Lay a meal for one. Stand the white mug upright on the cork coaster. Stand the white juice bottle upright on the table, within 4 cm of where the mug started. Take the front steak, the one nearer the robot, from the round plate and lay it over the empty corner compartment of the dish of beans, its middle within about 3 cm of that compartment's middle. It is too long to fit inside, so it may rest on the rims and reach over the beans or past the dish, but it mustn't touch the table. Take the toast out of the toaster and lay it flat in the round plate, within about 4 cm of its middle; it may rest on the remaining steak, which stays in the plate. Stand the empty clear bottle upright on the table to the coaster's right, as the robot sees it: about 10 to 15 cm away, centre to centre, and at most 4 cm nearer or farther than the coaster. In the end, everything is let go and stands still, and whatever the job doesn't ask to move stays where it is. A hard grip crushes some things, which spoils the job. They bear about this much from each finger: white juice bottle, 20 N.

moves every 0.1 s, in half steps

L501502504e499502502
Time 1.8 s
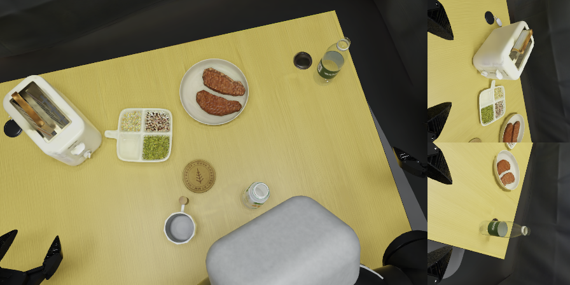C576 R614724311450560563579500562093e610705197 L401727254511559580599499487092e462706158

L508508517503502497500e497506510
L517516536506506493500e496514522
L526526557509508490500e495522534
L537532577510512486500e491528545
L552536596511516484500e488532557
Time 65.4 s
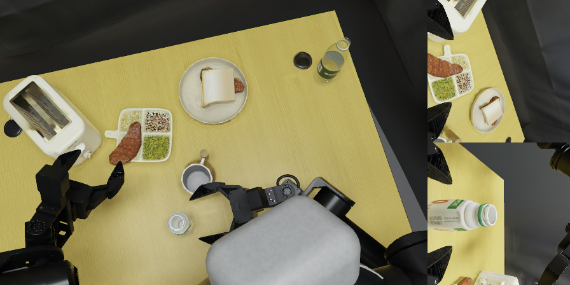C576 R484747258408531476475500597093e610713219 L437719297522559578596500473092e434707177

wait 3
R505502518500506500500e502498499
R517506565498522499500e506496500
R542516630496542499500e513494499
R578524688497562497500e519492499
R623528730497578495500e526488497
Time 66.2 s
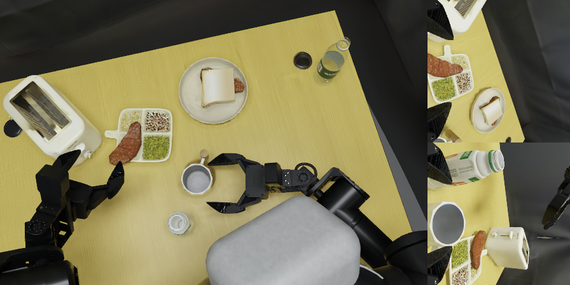C576 R495749288405531509510503599093e613712218 L437719297522559578596500473092e434707177

R672526747497586495500e528486497
R720522751497592495500e530484498
R646512647499554496500e517490499
R663504629502554494500e518490497
R725494652501574496500e522486494
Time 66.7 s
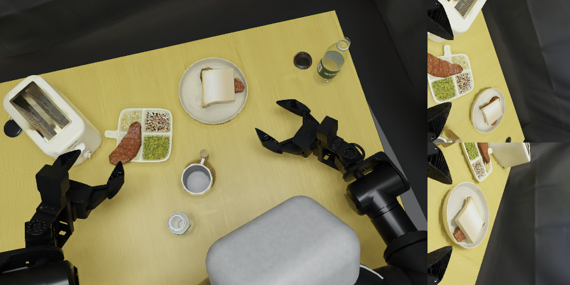C576 R540751337430534563568503573093e618709218 L437719297522559578596500473092e434707177

R779490655502584494500e528482495
R750484609501570496500e522484494
R695484569501552496500e518488497
R623488536501532496500e511492499
R549496512501512498500e504496499
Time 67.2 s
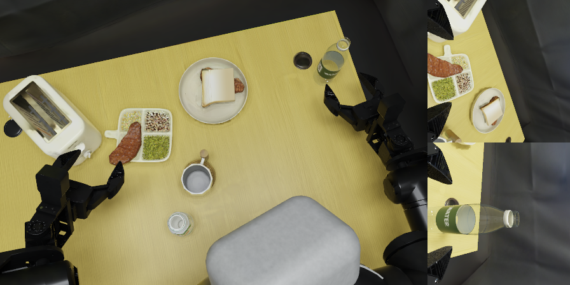C576 R588748358468534588594500534093e623706217 L437719297522559578596500473092e434707177

R512502501
hold
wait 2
R499504512
R495506524
R492506527
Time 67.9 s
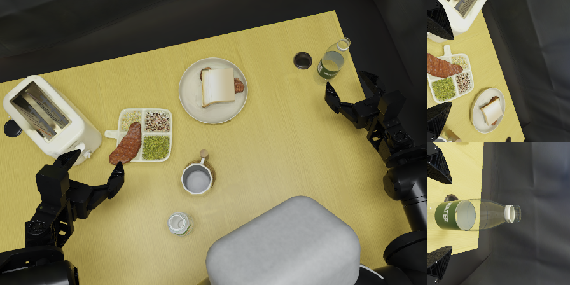C576 R588749361469535588594500533093e623706219 L437719297522559578596500473092e434707177

R492506527
R491508526
R488508528
R488510528
R488510528
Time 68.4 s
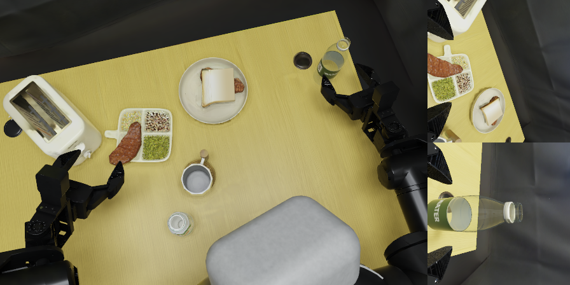C576 R587751367469535588594500533093e621708226 L437719297522559578596500473092e434707177

R491504518
R489504516
R490506520
R488508521
R490506522
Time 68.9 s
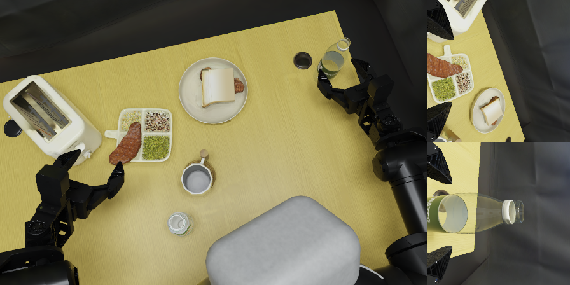C576 R585753372469535588594500533093e619710230 L437719297522559578596500473092e434707177

R489506518
R491504518
R491504516
R492502512
R494500507500500500494
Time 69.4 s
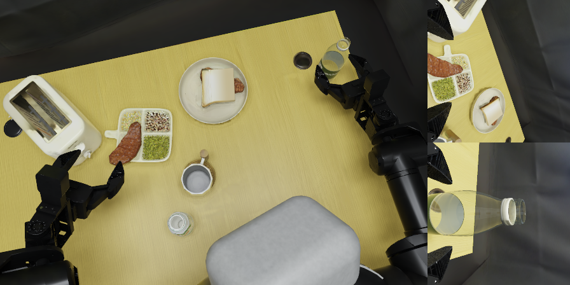C576 R584754375469535588594500533093e617711234 L437719297522559578596500473092e434707177

R496500501500500500494
R498500499500500500488
R498500501500500500488
R498500501500500500488
R498500501500500500488
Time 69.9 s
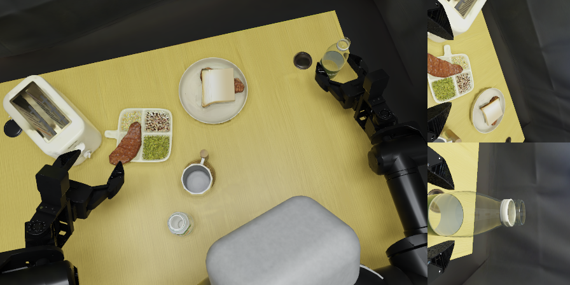C576 R583754375469535588594500533077e617711234 L437719297522559578596500473092e434707177

R500500500500500500488
R500500500500500500488
R500500500500500500488
R500500500500500500488
R500500500500500500488
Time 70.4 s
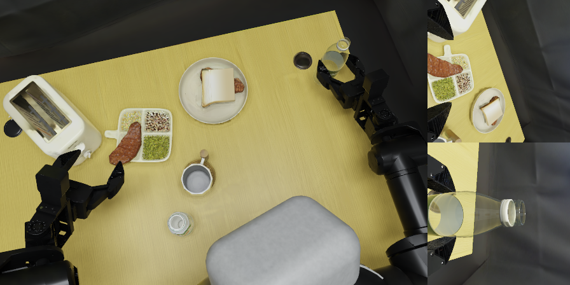C576 R583754375469535588594500533063e617711234 L437719297522559578596500473092e434707177

R500500500500500500488
R500500500500500500494
R500500500500500500494
R500488500500500500494
R500476500500500500504
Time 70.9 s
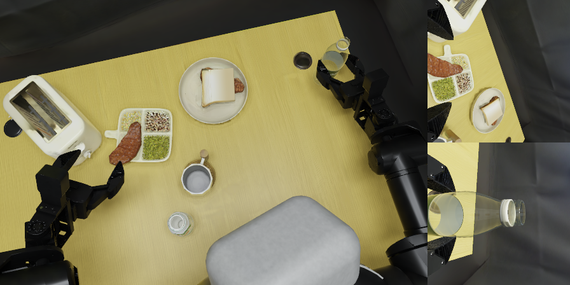C576 R583753375469535588594500533063e617711234 L437719297522559578596500473092e434707177

R502466501
R502466501
R502478501
R502488501
hold
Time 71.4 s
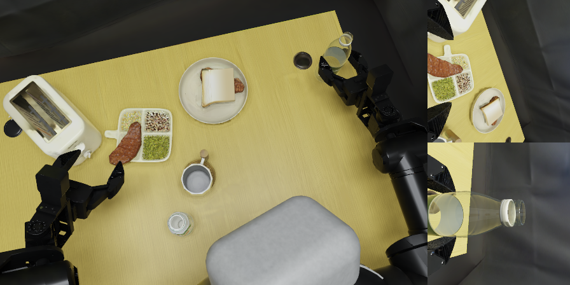C576 R583748375469535588594500533063e619709233 L437719297522559578596500473092e434707177

hold
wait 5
R464500481502488499500e504498495
R371504426504458495500e516490480
R265514339502420492500e533480465
R330514371499442496500e524486475
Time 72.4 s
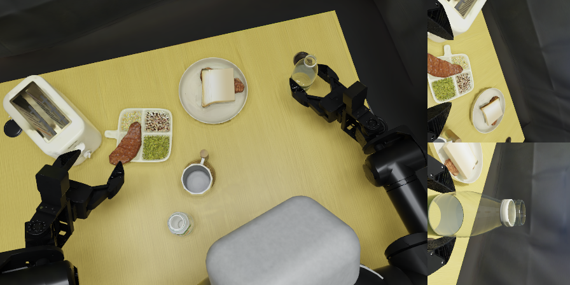C576 R555748357442534574578496562063e623707229 L437719297522559578596500473092e434707177

R325518318496434499500e527480470
R287510229496408501500e537470465
R347512291493436502500e523480471
R401504319493452502500e519482476
R425494344497456503500e517484484
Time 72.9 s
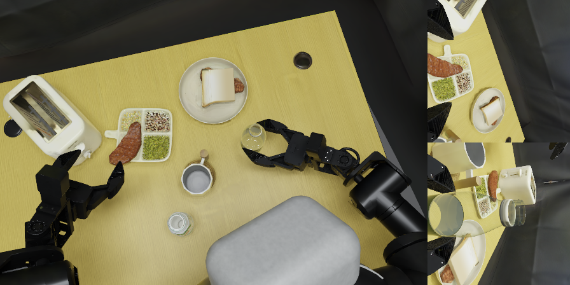C576 R519749309412535532534499594063e629702224 L437719297522559578596500473092e434707177

R451496395495472505500e510490488
R492502477
hold
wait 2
R497512497
R494524498
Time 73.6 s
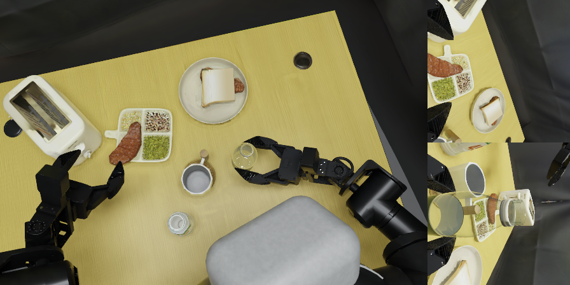C576 R515750301409534525527501596063e629702222 L437719297522559578596500473092e434707177

R494532498
R496522499
R498510499500500500523
R498502499500500500523
R498500499500500500519
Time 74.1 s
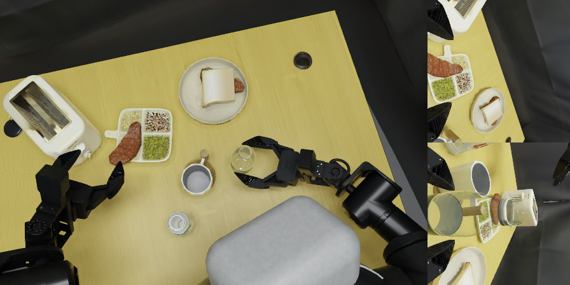C576 R515754300409534525527501596081e628703222 L437719297522559578596500473092e434707177

R500500500500500500508
hold
hold
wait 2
R511498497500500500507
R522498494500500500507
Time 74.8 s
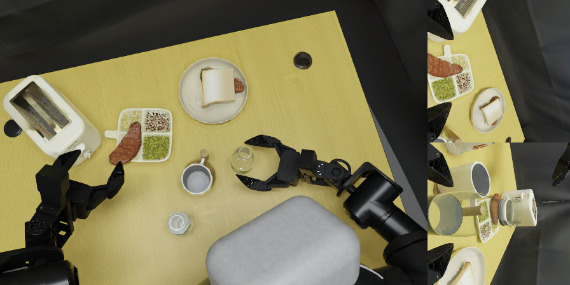C576 R516753300409534525527501596088e628702222 L437719297522559578596500473092e434707177

R529500494500500500506
R527500493
R525500492
R522502494
R522494494
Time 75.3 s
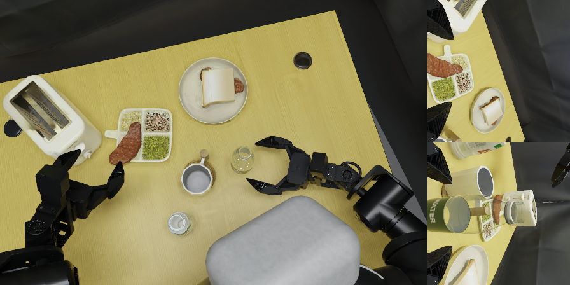C576 R522753299409534525527501596093e632699220 L437719297522559578596500473092e434707177

R525488492
R527484493
R525484492
R525484492
R525484492
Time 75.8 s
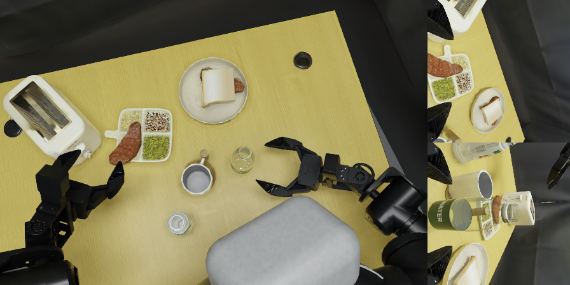C576 R528749297409534525527501596093e636694218 L437719297522559578596500473092e434707177

R518492495
R507498498
hold
hold
hold
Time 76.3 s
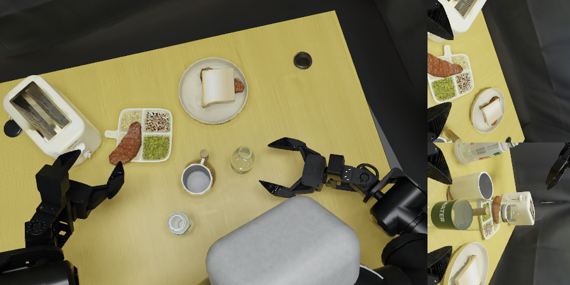C576 R529748297409534525527500596093e637693217 L437719297522559578596500473092e434707177

hold
hold
hold
hold
hold
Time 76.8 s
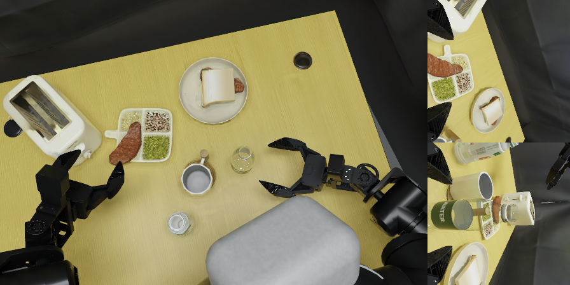C576 R529748297409534525527501596093e637693217 L437719297522559578596500473092e434707177

hold
hold
hold
hold
hold
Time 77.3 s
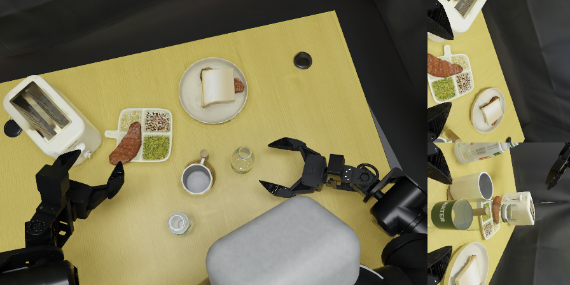C576 R529748297409534525527501596093e637693217 L437719297522559578596500473092e434707177

done
